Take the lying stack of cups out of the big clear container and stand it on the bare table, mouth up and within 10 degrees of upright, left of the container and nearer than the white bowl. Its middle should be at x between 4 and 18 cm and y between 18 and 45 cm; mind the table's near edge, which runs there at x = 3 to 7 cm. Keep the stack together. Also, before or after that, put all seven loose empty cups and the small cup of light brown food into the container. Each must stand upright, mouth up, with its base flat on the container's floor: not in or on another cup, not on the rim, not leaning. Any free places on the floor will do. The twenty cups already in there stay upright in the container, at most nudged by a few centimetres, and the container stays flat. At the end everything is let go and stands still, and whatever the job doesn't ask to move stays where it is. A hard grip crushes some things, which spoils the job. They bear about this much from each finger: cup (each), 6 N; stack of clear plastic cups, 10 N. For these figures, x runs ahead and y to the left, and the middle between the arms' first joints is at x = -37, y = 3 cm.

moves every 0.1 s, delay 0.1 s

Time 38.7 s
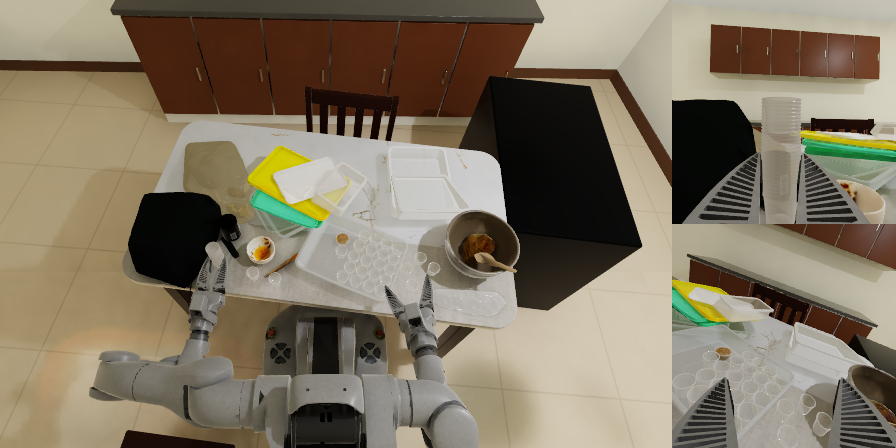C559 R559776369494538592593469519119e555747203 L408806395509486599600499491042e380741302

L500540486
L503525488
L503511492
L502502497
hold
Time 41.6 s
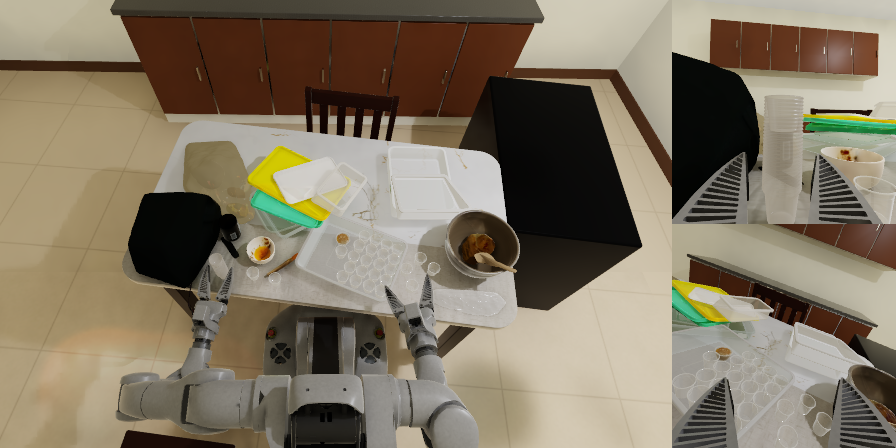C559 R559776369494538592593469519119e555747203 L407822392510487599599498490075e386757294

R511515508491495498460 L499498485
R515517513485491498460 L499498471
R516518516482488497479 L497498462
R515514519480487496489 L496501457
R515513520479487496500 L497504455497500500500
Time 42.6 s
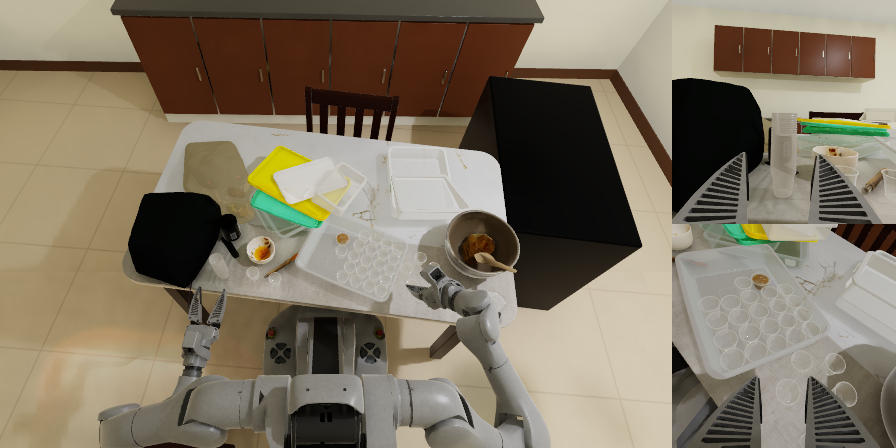C559 R569795378473582551576486564053e607766263 L404817370509487599600498490075e381753275

R519523513480488494500
R515516513487491495500 Le500500491
R514508515493494496500e513467531 Le500500489
R505502509497497498500e507480517 L502507495
R507493511
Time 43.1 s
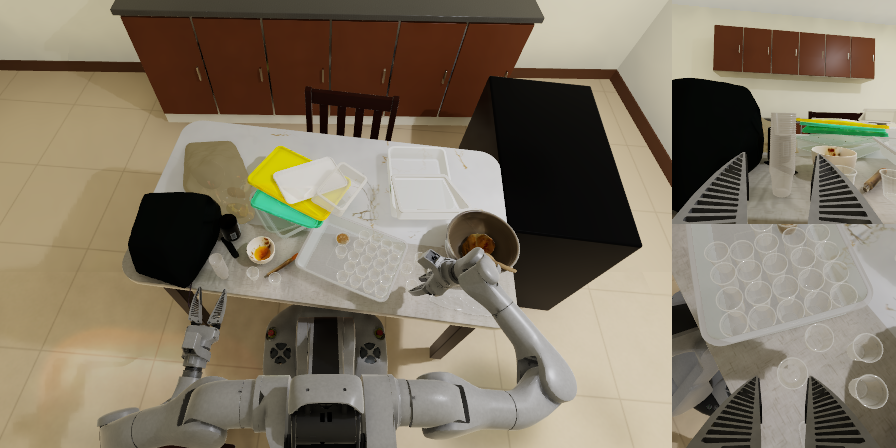C559 R573810381472595516562505578053e621745287 L405818369510487599599498490075e381753273

R501497504
R500500500
hold
hold
hold
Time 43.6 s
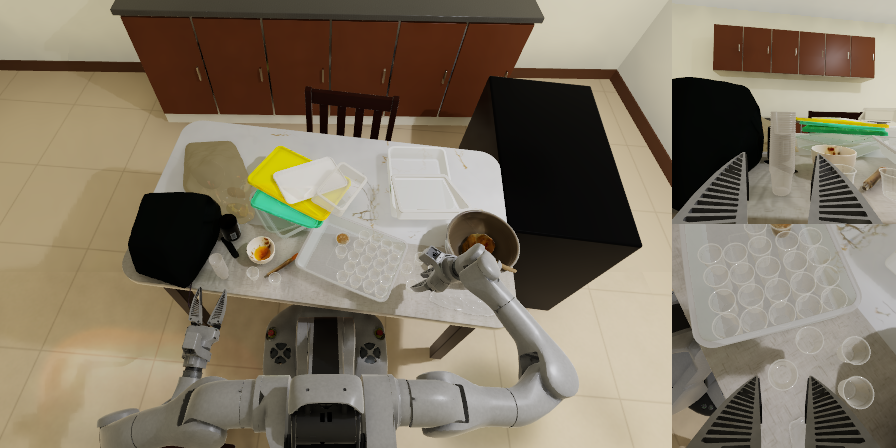C559 R574809383473595517562503579053e621743288 L405818369510488599599498490075e381753273

hold
hold
R499505501
R497510502
R495515504
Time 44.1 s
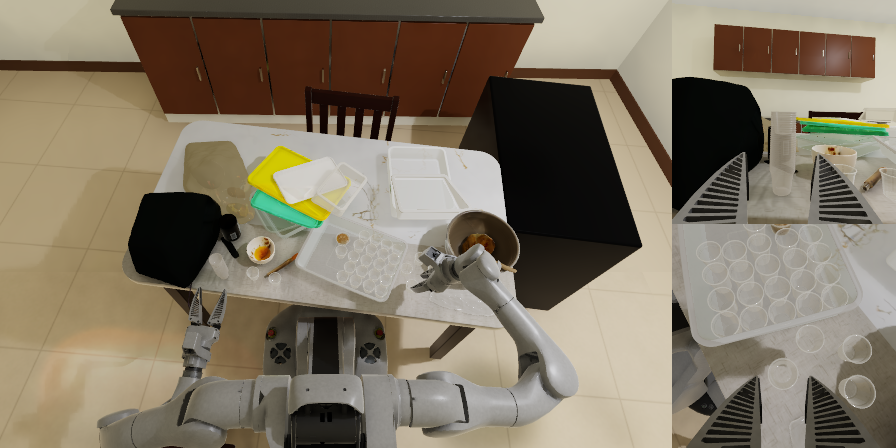C559 R574811383473595516562504578053e621744289 L405818369510488599599498490075e381753272

R495517507
R495515508
R495513508
R496509507
R496507505
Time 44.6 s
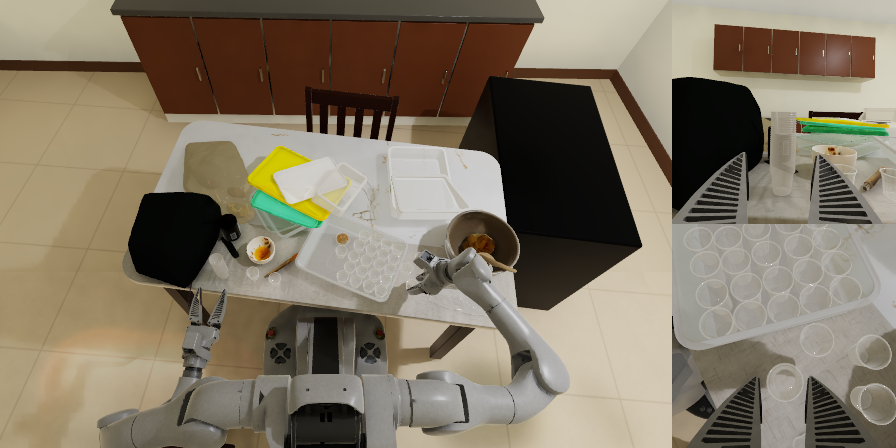C559 R572819384473595516562504578053e619748289 L405818369510488599599498490075e381753272

R498504504
R498503503
R499501503
R500500503
R500500503501500500487
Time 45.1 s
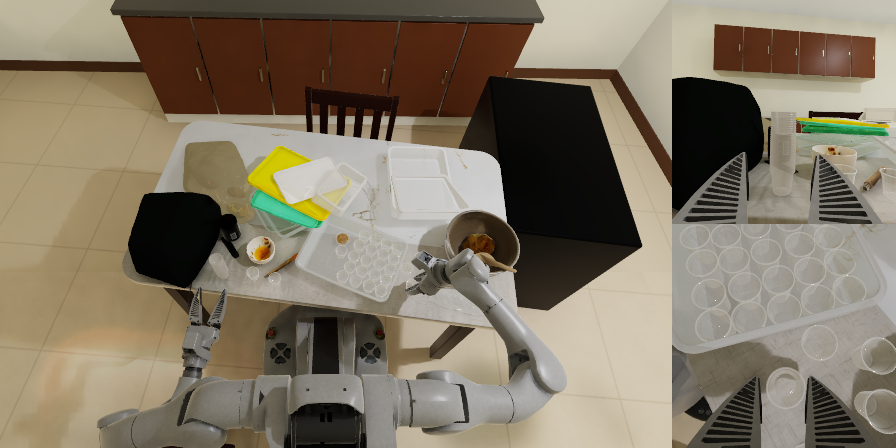C559 R571821385473595516562504578053e618749290 L405818369510488599599498490075e381753272

R500500502501499500487
R500500502500499500494
hold
hold
hold
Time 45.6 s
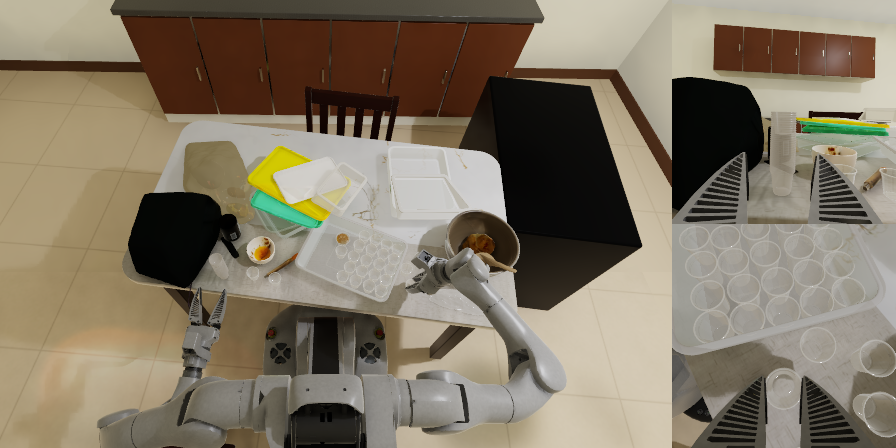C559 R571821386473595516562504579040e618749290 L405818369510488599599498490075e381753272

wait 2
R502491498
R505483496
R508470491
R510462486
R509468485
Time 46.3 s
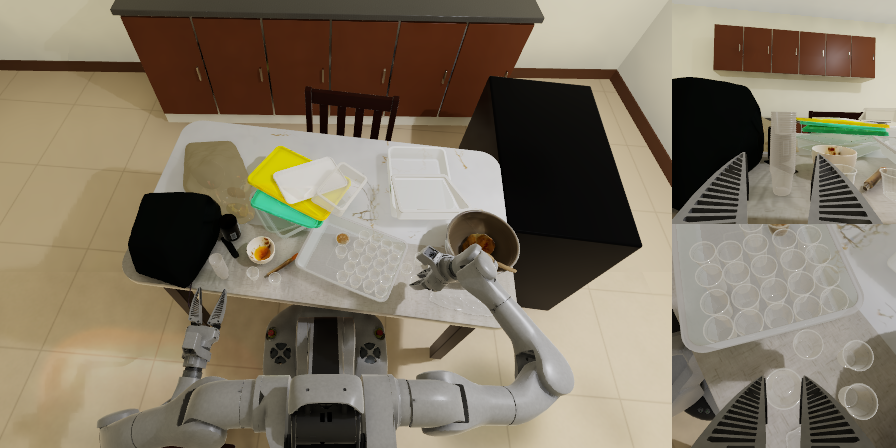C559 R574810385473595518562503579040e621745289 L405818369510488599599498490075e381753272

R507477486
R503490490
R500500494
R498502496
R498501497
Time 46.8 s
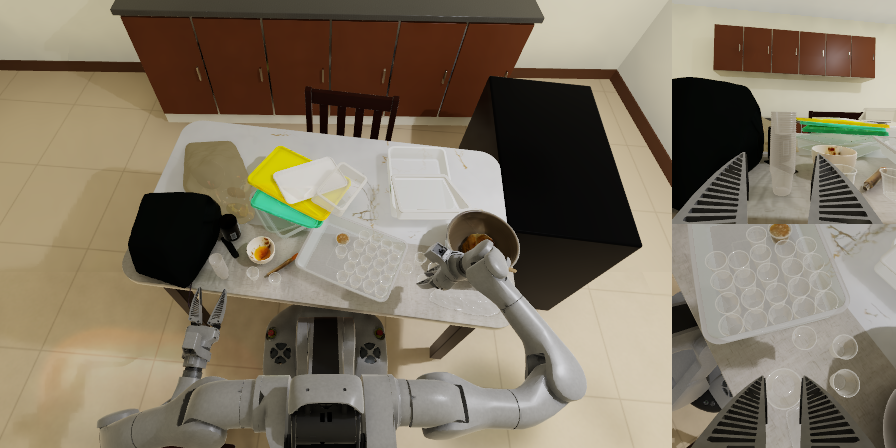C559 R577802382473595517562503579040e623739288 L405818369510488599599498490075e381753272

R498501497
R498500498
R498500498
hold
hold
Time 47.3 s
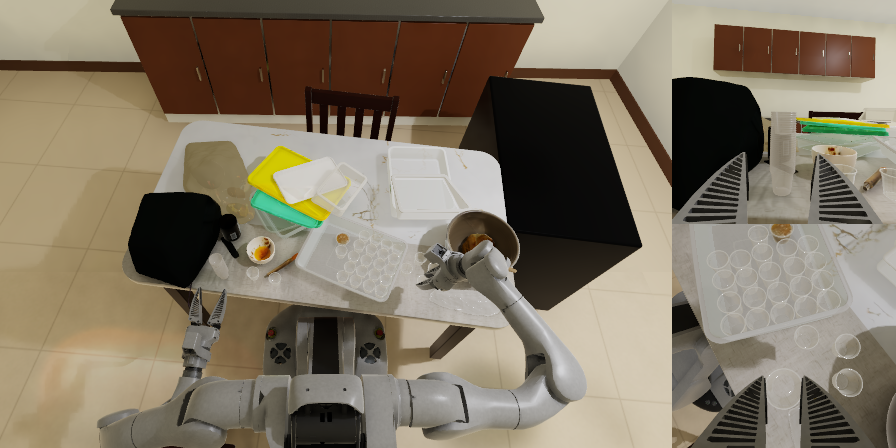C559 R576802381473595516562504579040e623739287 L405818369510488599599498490075e381753272

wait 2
R492497503
R484493507
R476486517502499500500
R469482523503498500500
R468481526504498500500
R470481527505499500500
